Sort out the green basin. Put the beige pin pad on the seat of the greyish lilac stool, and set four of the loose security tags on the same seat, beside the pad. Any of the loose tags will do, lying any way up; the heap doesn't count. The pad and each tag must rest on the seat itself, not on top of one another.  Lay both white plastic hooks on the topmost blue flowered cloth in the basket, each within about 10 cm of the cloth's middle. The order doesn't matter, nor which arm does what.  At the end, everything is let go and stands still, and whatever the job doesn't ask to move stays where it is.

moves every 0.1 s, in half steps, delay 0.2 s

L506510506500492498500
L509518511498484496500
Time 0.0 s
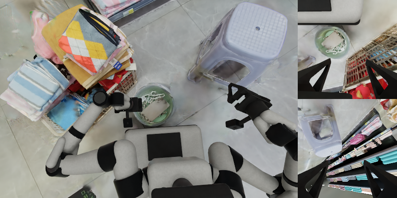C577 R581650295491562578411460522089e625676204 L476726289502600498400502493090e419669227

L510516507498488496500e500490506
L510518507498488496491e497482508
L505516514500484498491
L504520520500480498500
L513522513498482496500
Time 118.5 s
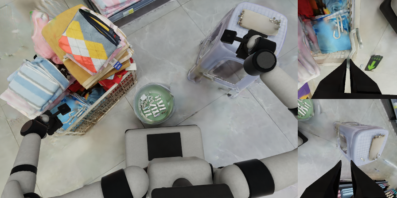C577 R594661339514594531538465586023e619618246 L388718267501600498569498427007e427617205

L492500503498498498500
L492500503
L492500503
L492500503
L492500505498500498500
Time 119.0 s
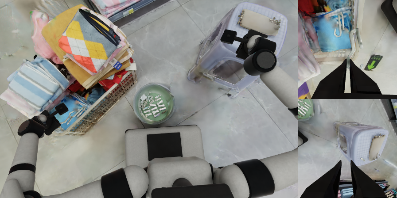C577 R594661339514594531538465586023e619618246 L386718267502600497570497429007e427617206

L494500506
L494500506
L492500503498498498500
L492500503
L494500504
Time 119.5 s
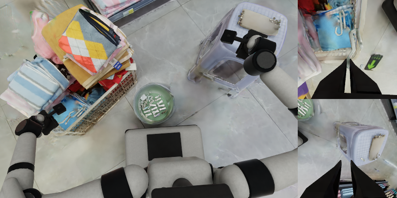C577 R594661339514594531538465586023e619618246 L384718267502600497571496430007e427618207

L492500503
L494500504
L500500506
L504500506
L504500504
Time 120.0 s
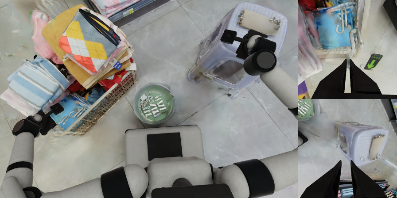C577 R594661339514594531538465586023e619618246 L382718266502600496572496430007e426618208

L504500504
L504500504
L502500504
hold
hold
hold
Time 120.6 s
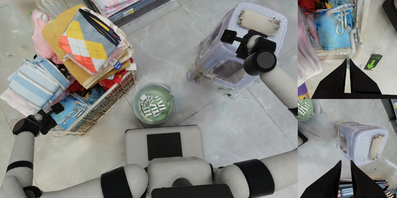C577 R594661339514594531538465586023e619618246 L382718267503600496571495430007e426619208

hold
L498512502
L498524502
L500532502498498500500
L500532504
L500528506
L502526504500502502500
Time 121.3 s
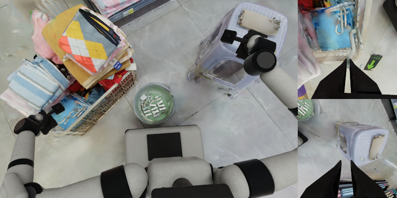C577 R594661339514594531538465586023e619618246 L382722267503600495571494430007e425620211

L494526504
L496532504
L500532504500500502500
L500530506
L498530506500500504500
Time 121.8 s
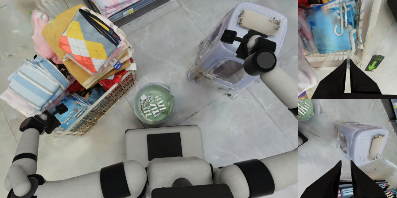C577 R594661339514594531538465586023e619618246 L382729268502600494571494430007e424623215

L496530504
L498520504
L496518502
L496522504
L498530506
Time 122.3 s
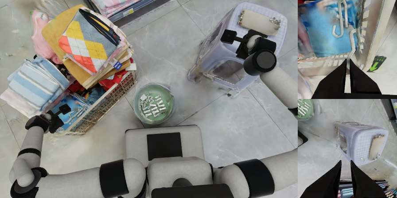C577 R594661339514594531538465586023e619618246 L381735268501600493571494430007e423627219

L500532506500500502500
L500528504
L498526504
L496528502
L496530502
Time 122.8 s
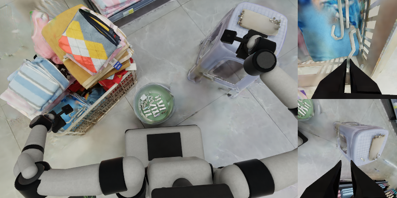C577 R594661339514594531538465586023e619618246 L381743269500600493571494430007e422631222

L500522502
L498522502
L496526504
L498530502
L502522502
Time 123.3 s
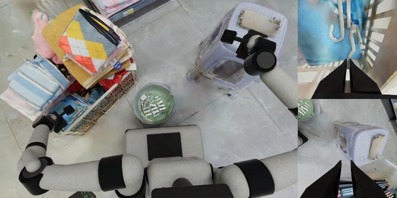C577 R594661339514594531538465586023e619618246 L380749269500600493571495430007e422634225

L500510504
L496502506502500502514
L496500504502500502512
L498500504502500502508
hold
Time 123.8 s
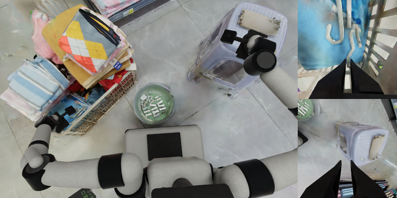C577 R594661339514594531538465586023e619618246 L381752269501600492571494430018e422637226

hold
hold
L500488500
L502476500
L502468498
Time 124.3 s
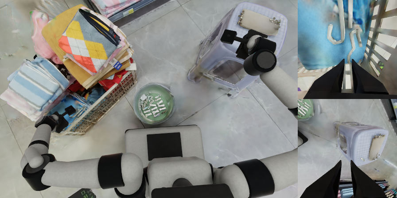C577 R594661339514594531538465586023e619618246 L380751269500600493571495429018e422636226

L498466494
L499470488
L501470490
L501468492
L499468490
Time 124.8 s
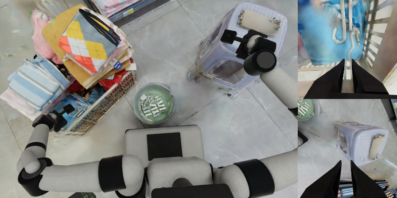C577 R594661339514594531538465586023e619618246 L381744271500600495571496429018e422632223

L501468488
L501468488
L499474490
L501474488496498500508
L507474485496498500508
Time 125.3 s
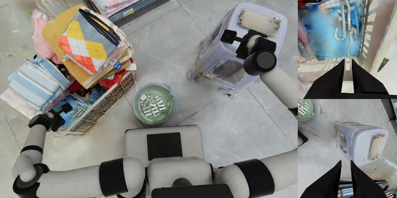C577 R594661339514594531538465586023e619618246 L382737271500600495571497429018e423628219

L509472485498500500505
L507470483
L507470483
L507470485
L507474485
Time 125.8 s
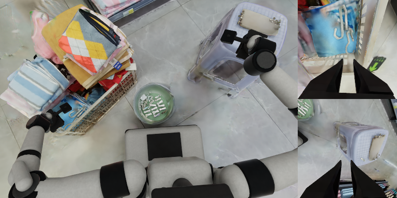C577 R594661339514594531538465586023e619618246 L384730269500600494571496430026e424623214

L510476481498500500517
L514478477498498500517
L516478477498498500509
L516478477
L516478477
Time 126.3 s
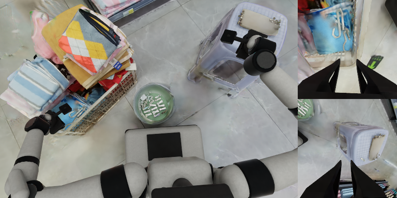C577 R594661339514594531538465586023e619618246 L387725267500600495571496430042e426620210

L516478477
L509484483
L509484483498500500509
L514484477496500500509
L518480477496498500505
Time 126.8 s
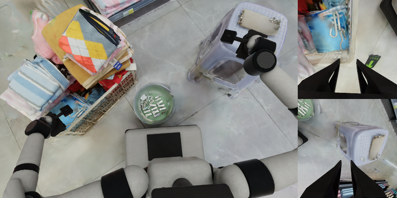C577 R594661339514594531538465586023e619618246 L391720264500600495571496429045e428617204

L511486483
L505494488
L501500488
L501502488
L501500490
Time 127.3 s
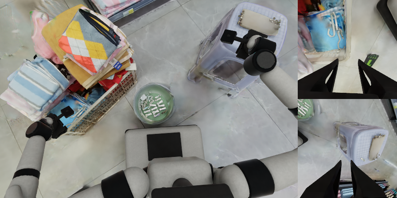C577 R594661339514594531538465586023e619618246 L393718262500600494571496430050e429616201

L500500494
hold
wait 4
R498508504e500504506
R491530513498498500500e496514520
R480564527492496499500e493530540
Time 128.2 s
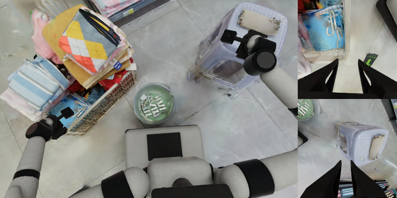C577 R594661339514594531538465586023e619620248 L393718261500600493571495430050e429616201

R469606536488492499500e485552561
R453644537484488499500e480570573
R437672535480486498500e472588580
R420694528480482500500e460606581
R399714510478480502500e450622574
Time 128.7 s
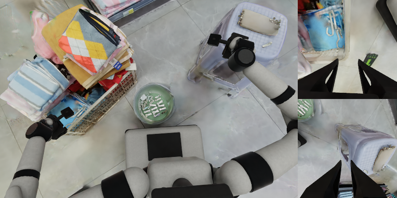C577 R583691349514596523530474592023e613635261 L393718261500600493571495430050e429616201

R381726487478478502500e437634565
R360728465480474504500e426642550
R342720442479472506500e415644534
R330706421481474509500e404642517
R319684404483474511500e398632500
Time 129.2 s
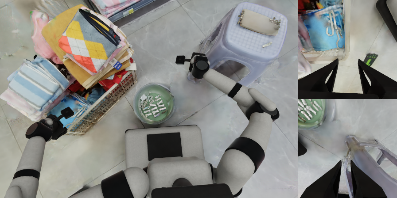C577 R556739346509599510514488598023e598662274 L393718261500600493571495430050e429616201

R314658391487474513500e395620484
R316626388489476515500e398602474
R326596388491478515500e402584466
R341570400495480514500e408566465
R359548409497484514500e420550466
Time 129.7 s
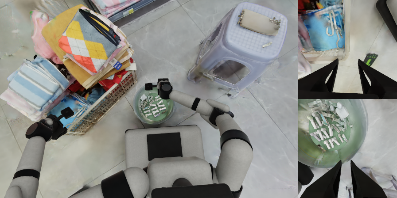C577 R513776321499600501494499600023e575689272 L393718261500600493571495430050e429616201

R383530425497488512500e434536469
R414516445499490510500e452524476
R450508468500494506500e473514484
R481506485e488506493
R498508494
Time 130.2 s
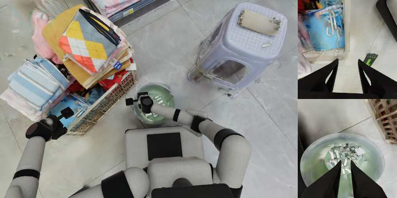C577 R487783305490599499484499599023e560699266 L393718261500600493571495430050e429616201

R502506496
R500504496
R498502496
R498502496
R498502496
R498502496
R500502496
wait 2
